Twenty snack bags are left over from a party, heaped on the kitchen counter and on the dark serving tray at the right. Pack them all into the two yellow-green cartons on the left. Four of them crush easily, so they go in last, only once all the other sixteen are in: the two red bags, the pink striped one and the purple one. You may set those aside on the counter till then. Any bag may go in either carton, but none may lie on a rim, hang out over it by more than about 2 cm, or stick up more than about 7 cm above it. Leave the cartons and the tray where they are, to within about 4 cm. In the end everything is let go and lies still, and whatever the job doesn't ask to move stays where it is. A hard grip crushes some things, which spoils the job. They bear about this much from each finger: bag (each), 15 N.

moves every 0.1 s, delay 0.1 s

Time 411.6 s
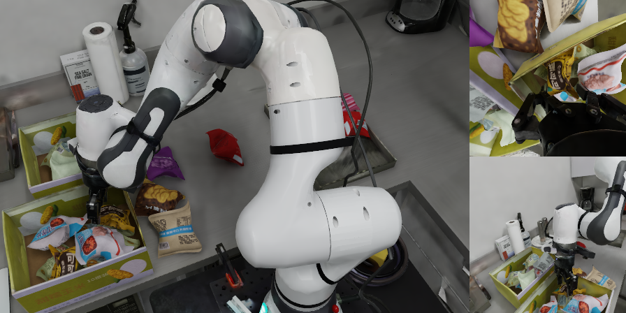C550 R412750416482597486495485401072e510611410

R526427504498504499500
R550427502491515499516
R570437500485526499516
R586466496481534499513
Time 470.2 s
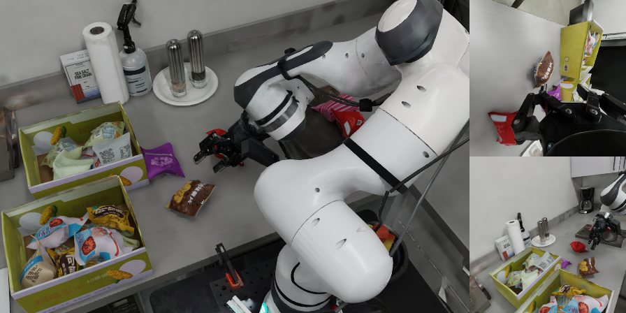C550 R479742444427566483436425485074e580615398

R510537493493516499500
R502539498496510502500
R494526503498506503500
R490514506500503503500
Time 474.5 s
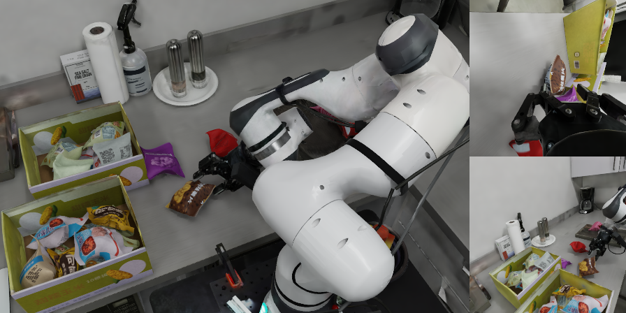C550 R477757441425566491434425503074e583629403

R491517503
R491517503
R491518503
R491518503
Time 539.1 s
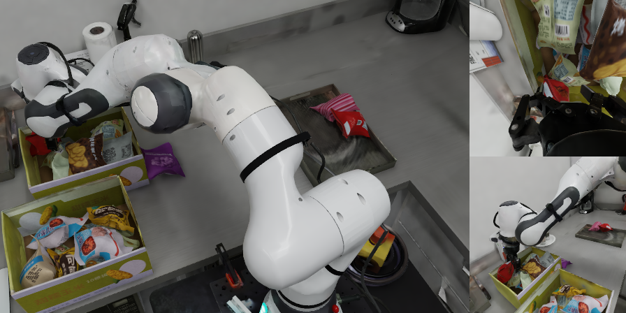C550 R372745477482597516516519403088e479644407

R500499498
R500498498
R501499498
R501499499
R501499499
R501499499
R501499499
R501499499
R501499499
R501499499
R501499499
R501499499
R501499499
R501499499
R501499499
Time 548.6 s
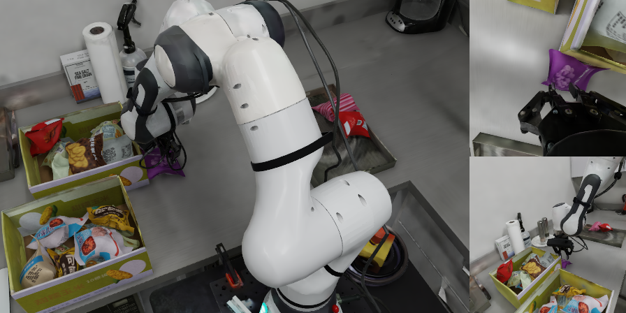C550 R451763472501600498437502577040e495614406

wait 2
R500503500
R500503500
R500503500
R500503500
R500502500
R499502500
R499502500
R499502500
R499515500
R500517500
R500517502500495500500
R501516504500490500500
R503515506500484500500
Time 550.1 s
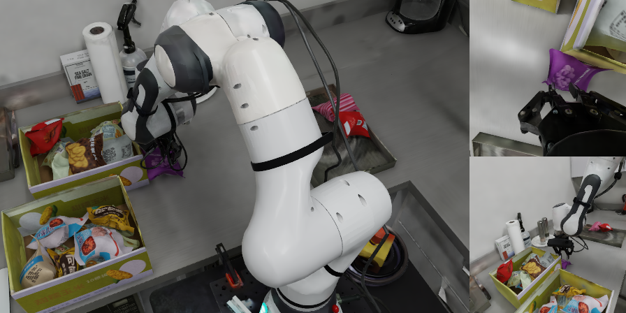C550 R452764472501600498435503576040e496614406

R504515507500480500500
R505514508501477500500
R506514509501476500500
R507514510501475500500
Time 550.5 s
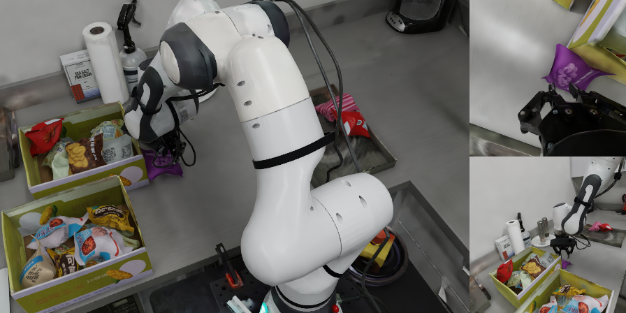C550 R453764473501600498422502562040e498615408

R507514511501474500500
R506514511501474500500
R505514511500474500500
R504513511500474500500
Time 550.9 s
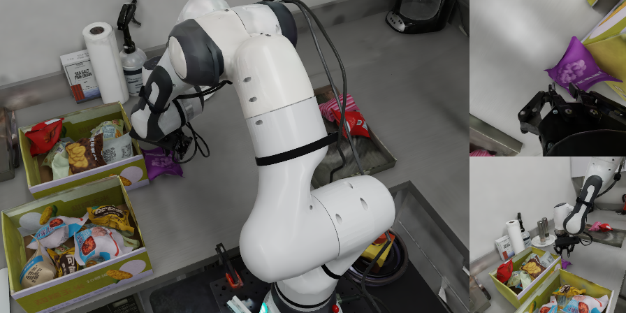C550 R456765475502600498408502540040e501616410

R504513510501474500500
R504512510501474499500
R504511510501474499500
R504511510500474499500
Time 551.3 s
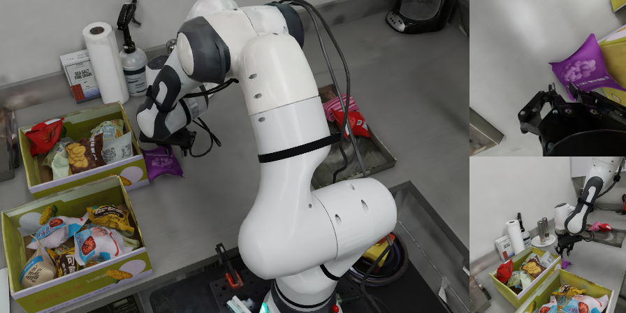C550 R457766477502600499401502515040e504617412

R505511510500474500500
R506511510500474499500
R506511510500474499500
R505511510500474499500
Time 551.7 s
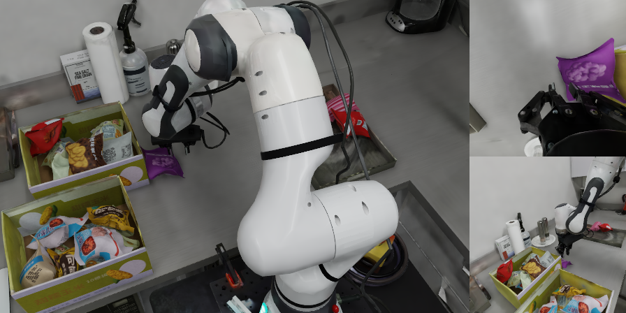C550 R459766479501600500401501489040e507619414

R504510511500474499500
R504510512500474500500
R504509513501474500500
R503509514501475500500
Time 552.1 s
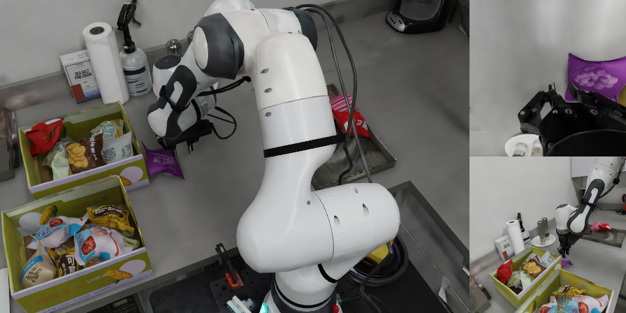C550 R461768481502600499407501463040e510620416

R503509514501475500500
R501509515501479500500
R499509517501483500500
R497510519501490499500
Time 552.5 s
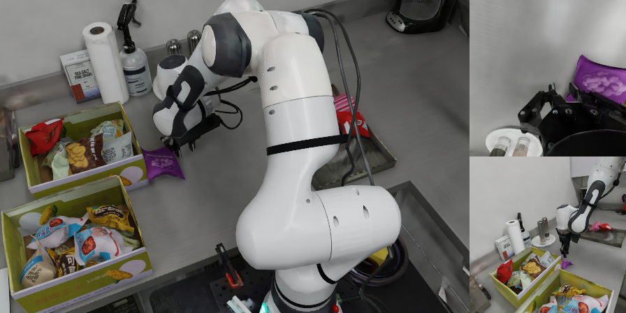C550 R463769483501600500418501442040e513623418

R494511519501494499500
R493511519501497499500
R494512515
R494512515
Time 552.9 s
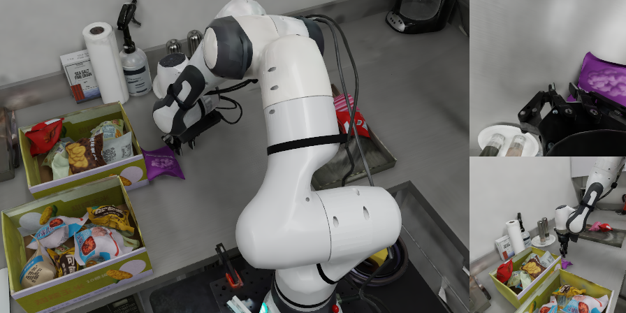C550 R462771486501600499422501437040e514626420

R494512515
R494512516
R493511515
R494509513
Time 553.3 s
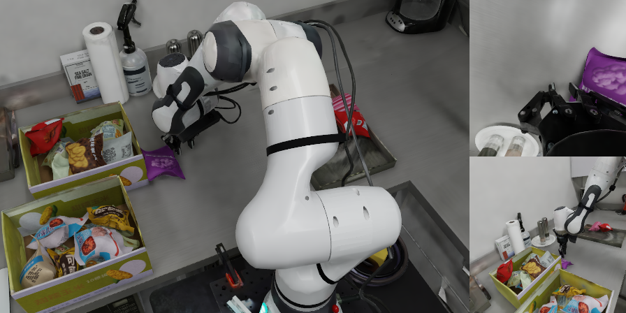C550 R462773488501600499422500437040e513629421

R495509510
R496509508
R497509507
R500500500500500500500
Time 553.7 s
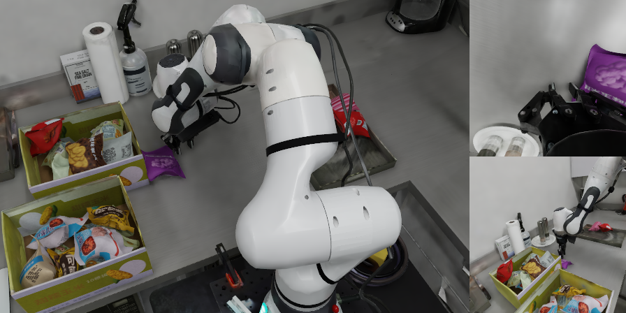C550 R461774489501600499422500437040e513631421

R500500500
hold
hold
hold
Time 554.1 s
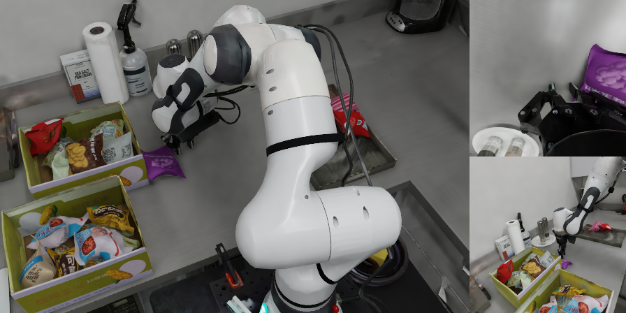C550 R461774489501600499422500438040e513631421

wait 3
R500490500500500500540
R500481500500500500540
R500464500500500500540
R502450499500500499536
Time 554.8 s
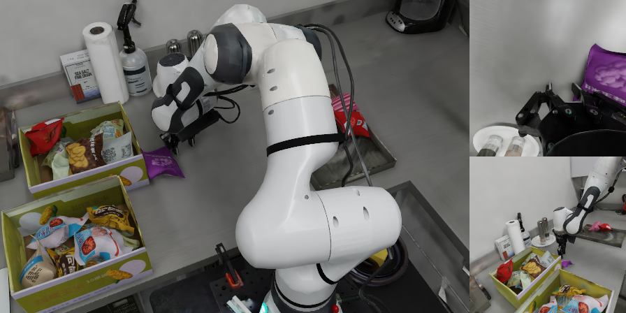C550 R460773490500600499422500438056e514630421

R503449498500500499526
R505454496500500499518
R505470494499500500508
R505484493
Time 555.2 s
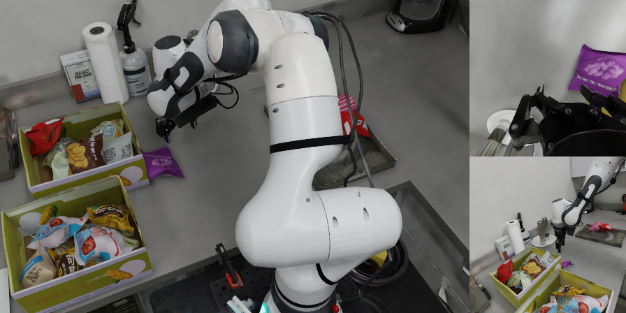C550 R460760491501600500422501437087e516622419

R504493494
R502497495
R501498496
R500497498
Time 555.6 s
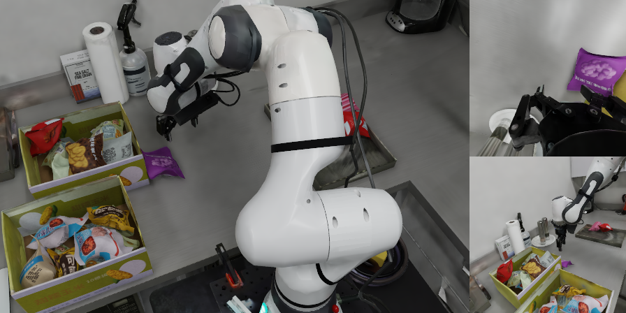C550 R461758489501600499422500437088e516619417

R500496500
R500497501
R501498501
hold
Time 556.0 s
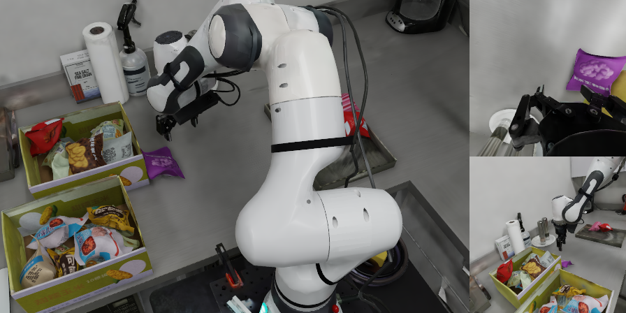C550 R461757489500600499422499437088e517618417

hold
hold
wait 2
R498500498500506500460
R496499496498513500460
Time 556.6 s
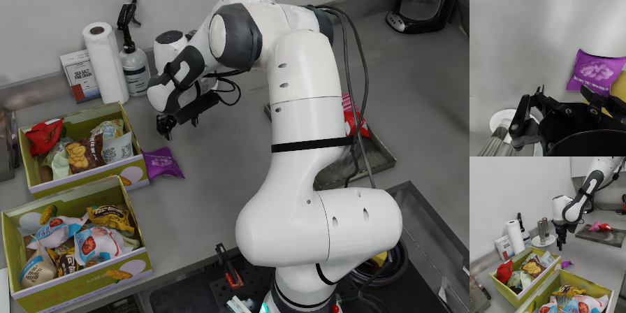C550 R461757489500600498422499438086e517618417

R493497491496525501460
R491496488495534501466
R490494484493542500475
R489493481492546500484
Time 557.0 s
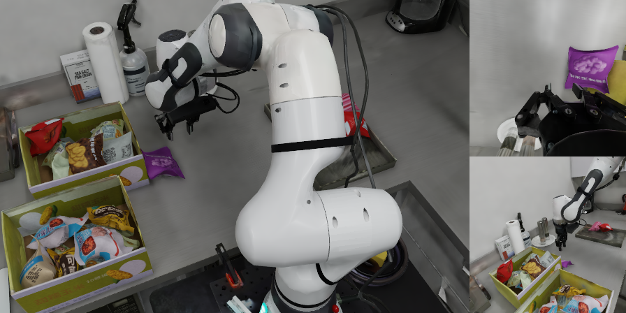C550 R459756487496600494410494457051e517618417

R489492480491549499494
R490492479490550499500
R491492479490550499500
R491493479490551499500
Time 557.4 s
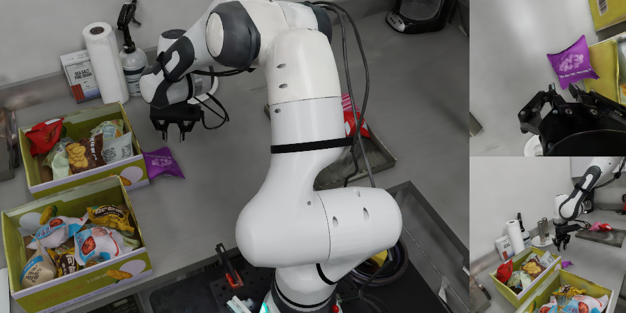C550 R455755481488599487401489505040e516615415

R491493480491551499500
R490494481492551499500
R489495481492551499500
R489495481492551499500
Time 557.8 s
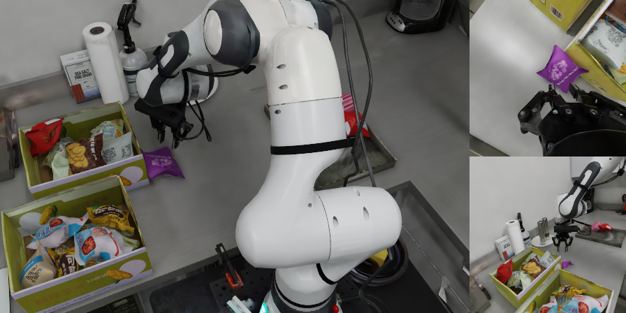C550 R451753475479597484416491553040e515612413

R487496478493546499500
R486497474493541499500
R485504474496528499500
R485511475498517498500
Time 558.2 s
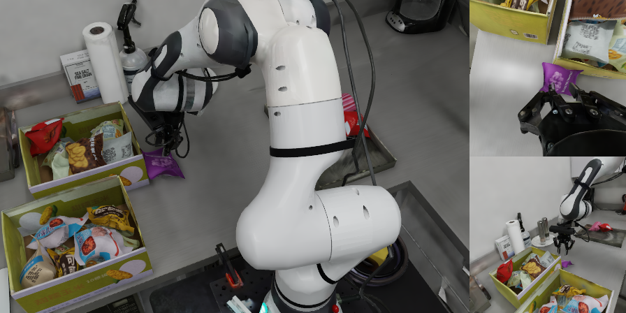C550 R447752469472595486446496584040e513609410

R489510483499509498500
R493507491500506499500
R496504499500505499500
R497502502501504499500
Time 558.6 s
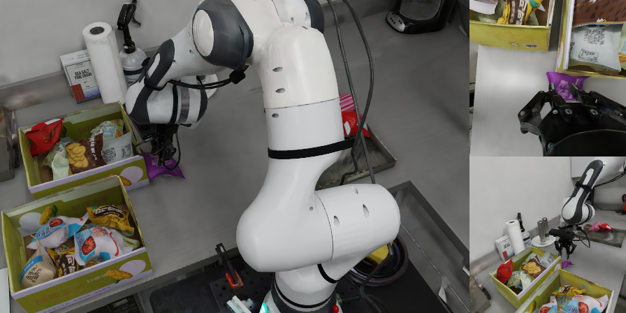C550 R445754463472595487453498588040e511608409

R497502503500504499500
R497502503500504499500
R497502502
R497502502
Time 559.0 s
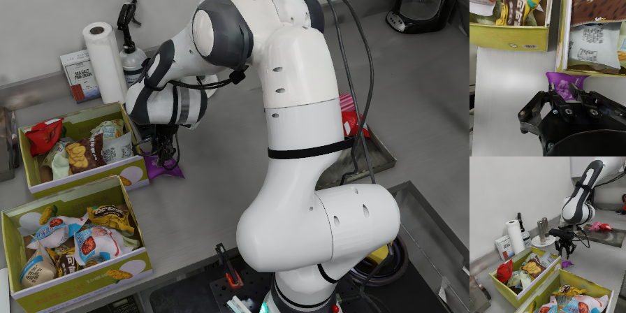C550 R445754463471595488456498590040e511608409

R497502501
R498502501
R499501502
R500501502
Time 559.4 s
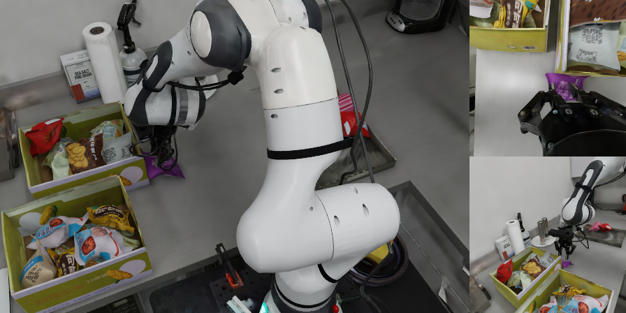C550 R444755463472595488457498590040e510608409

R500501502
R500501502
hold
hold
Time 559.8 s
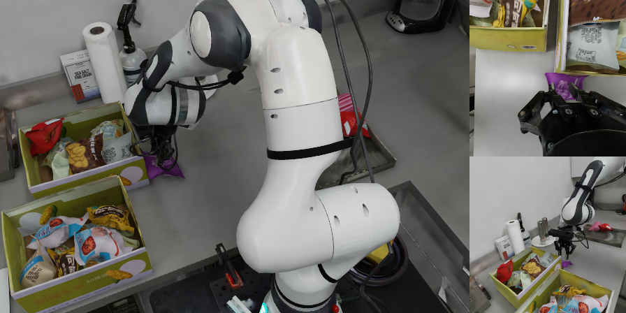C550 R444754464472595489457498590040e510608409

hold
hold
hold
hold
hold
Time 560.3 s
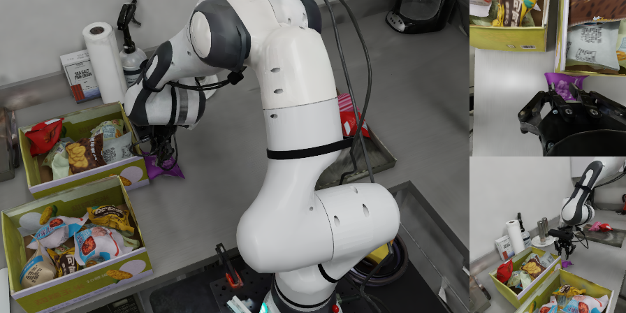C550 R444755464472595489457498590040e510608409

hold
R499502499
R499505498
R498508498
R497510498
R496510499
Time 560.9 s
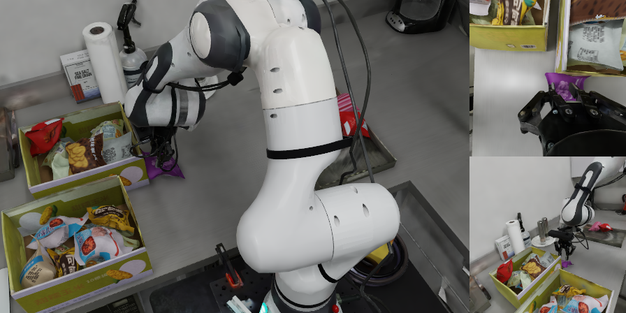C550 R444756463472595488457499590040e510609410

R495510499
R494509500
R495507500
R495504501
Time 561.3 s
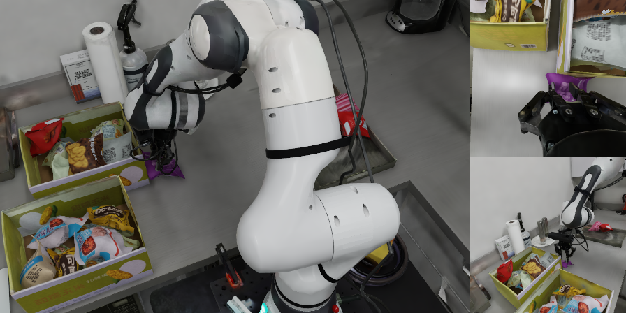C550 R443759463472595487456499590040e509611411

R497502501
R497500502
R498500502
R498500501
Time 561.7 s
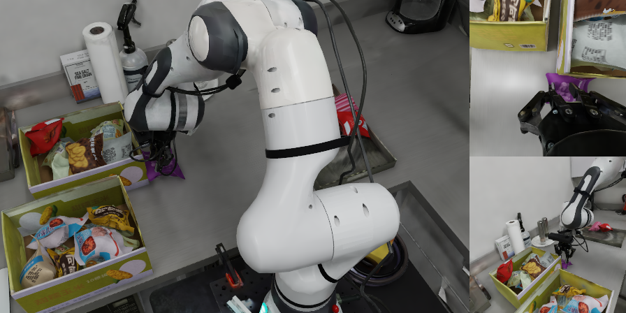C550 R443760463472595487456499590040e509612411

hold
hold
hold
hold
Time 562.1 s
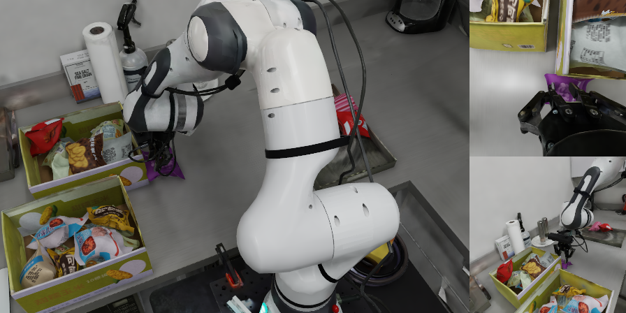C550 R442760463472595488456498590040e508612411

hold
hold
hold
R500501499
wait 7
R497512498
R496514498
R496514498
R496511499
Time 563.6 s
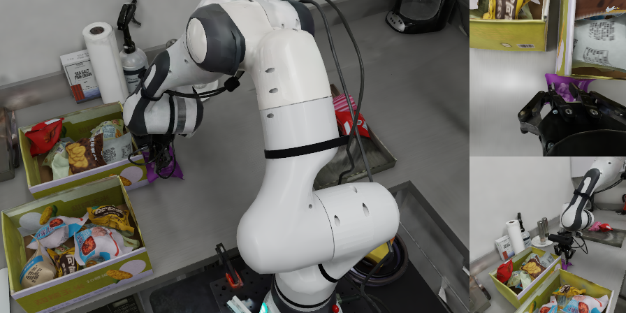C550 R442761462472595489457498590040e508613411

R505509499499497501500
R513509499499494501500
R523509498499491501500
R532509497499488500500
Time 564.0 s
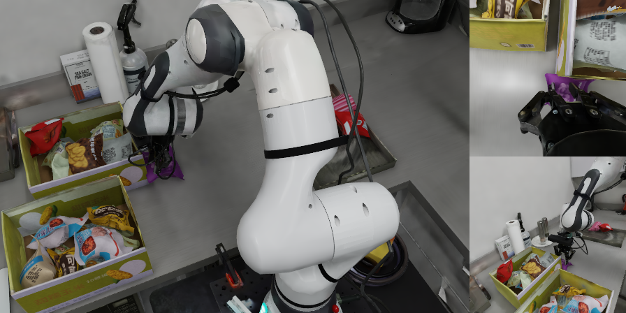C550 R442762463472595489456497590040e508613412

R538509498499486500500
R543508498498484500500
R541507497497480499500
R538507497497477499500
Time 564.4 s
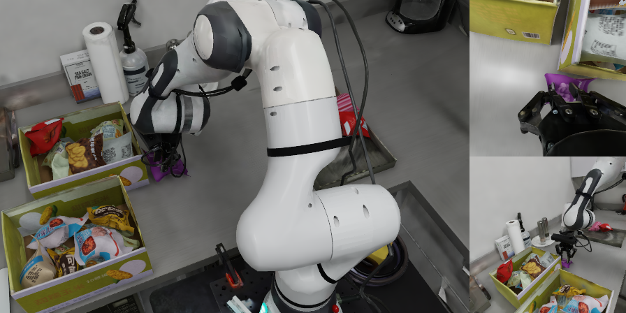C550 R447762464472595488446495584040e511613413

R532506498497475499500
R527506499496475499500
R524506501496474499500
R521506504497474500500
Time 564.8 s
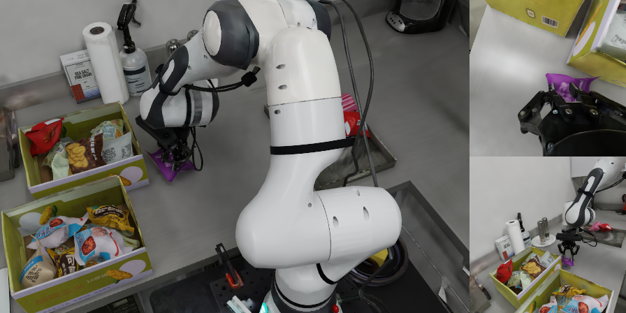C550 R454762464477596482429496570040e515613414

R518506507498474500500
R516507508498474501500
R515507509498474501500
R514508511497474501500
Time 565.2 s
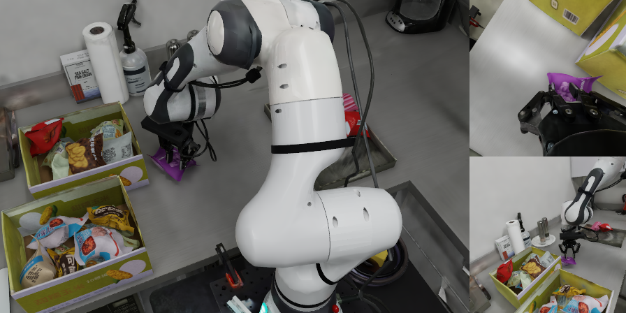C550 R458762464483596477414497551040e516614415

R513508512497474501500
R512509513498474501500
R511509514498474501500
R510509514498474501500
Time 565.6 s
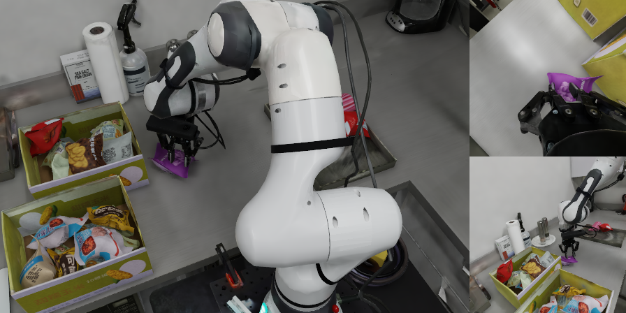C550 R460762466490596473404498529040e516616416

R509509515498474501500
R507510515498474501500
R506510516498474501500
R505511516498474501500
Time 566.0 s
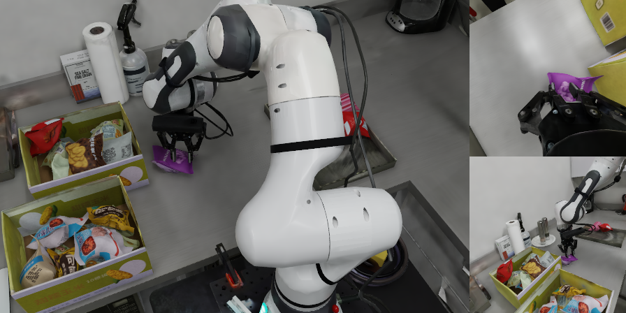C550 R462762469497596471400499506040e516619417

R504510517499474501500
R503510517499474501500
R502510518499475501500
R501510519498477501500
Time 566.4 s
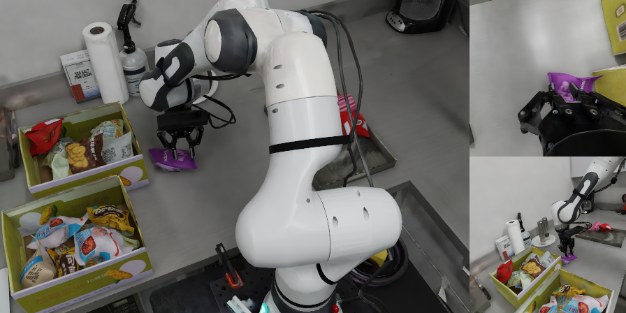C550 R463762472505595471402499482040e514622418

R500510517498482501500
R499510517498487501500
R499510517499490502500
R498510518499492502500
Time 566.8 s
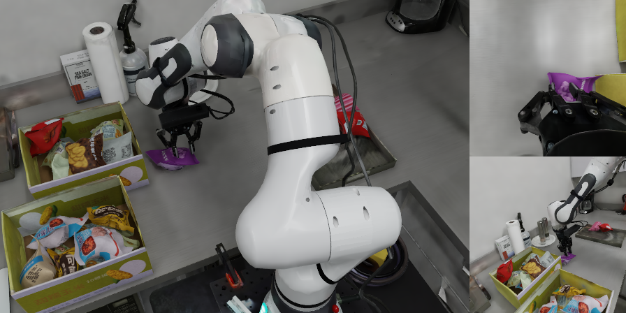C550 R463762475510595471406500467040e513624419

R498510518499492502500
R498510516499493502500
R499510513499494501500
R499510510499496501500
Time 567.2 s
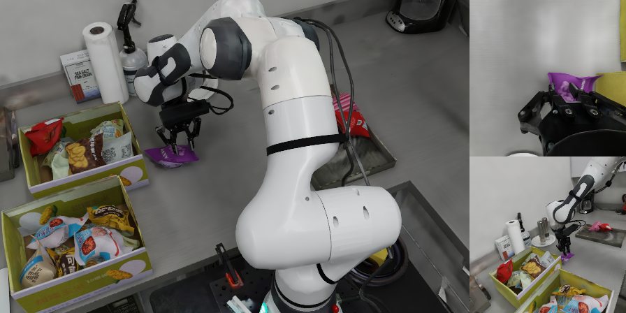C550 R463762477511595471407499463040e512626420

R500510508499496501500
R500511507499497502500
R500500500500500500500
hold
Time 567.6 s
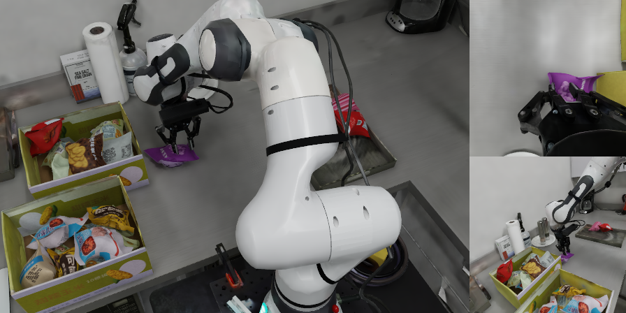C550 R463762478511595471408500462040e512627420

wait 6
R500491500500500500540
R500483500500500500540
R500467500500500500540
R501453499500500500535
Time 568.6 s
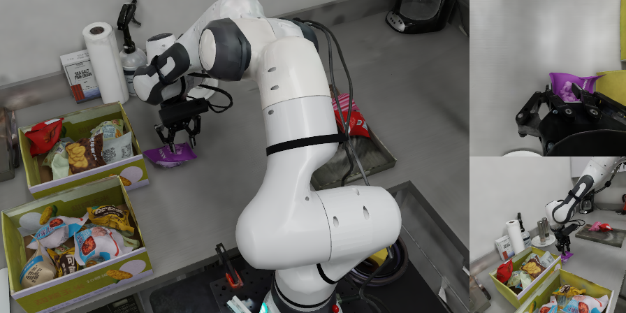C550 R462761478511595472407500462057e512626419

R503449497499500500526
R505450493498500500517
R506464491497500500508
R507477489497500500500
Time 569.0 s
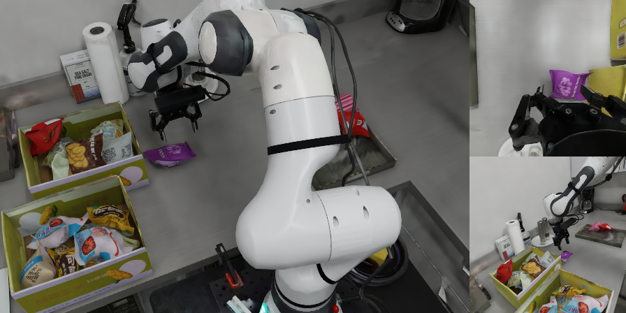C550 R461751481512596474408501462087e512621417

R507486489496500500500
R506490490496501501500
R506490491496501501500
R505490492497501501500
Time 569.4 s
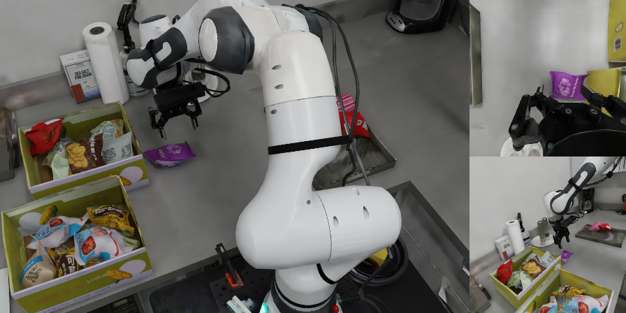C550 R461749480512596474408501462087e513619416

R504490494
R503492496
R501495497
R500498498
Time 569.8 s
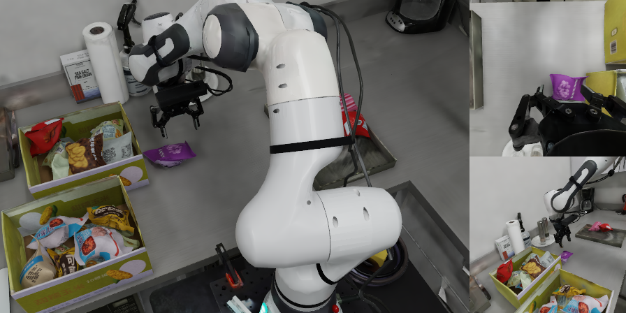C550 R463746478511595471407500463087e514617416

hold
hold
R500502502
R500501502
